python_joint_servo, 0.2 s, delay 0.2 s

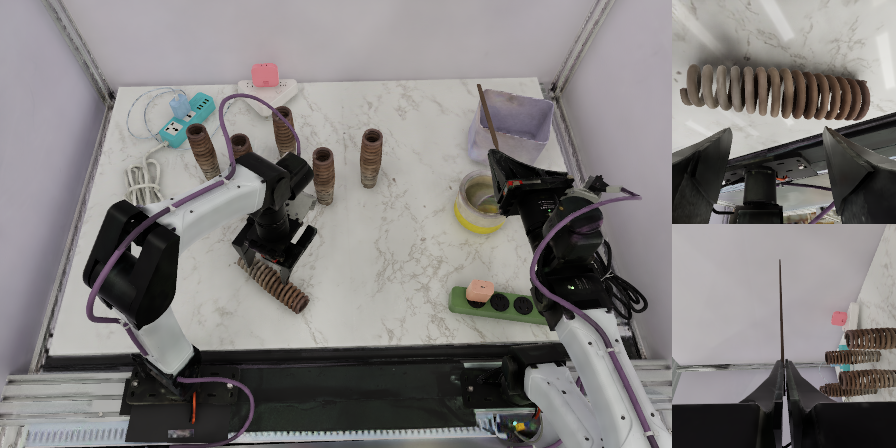R joints 5 39 31 7 1 90, 304 -237 301, 100 9 -1, -1 0 -100, 3. L joints -34 97 70 -65 1 -6, 207 158 76, -5 0 -100, -46 -89 2, 75. Camera -184 15 936, 49 1 -87, 2 -100 -1
right.servo_j([0.095, 0.684, 0.532, 0.126, 0.025, 1.572])
right.gripper.move(0.003)
left.servo_j([-0.586, 1.699, 1.216, -1.127, 0.016, -0.112])
left.gripper.move(0.075)

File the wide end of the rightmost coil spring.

right.servo_j([0.098, 0.677, 0.531, 0.134, 0.030, 1.571])
right.gripper.move(0.000)
left.servo_j([-0.340, 1.704, 1.177, -1.139, 0.183, -0.880])
left.gripper.move(0.076)
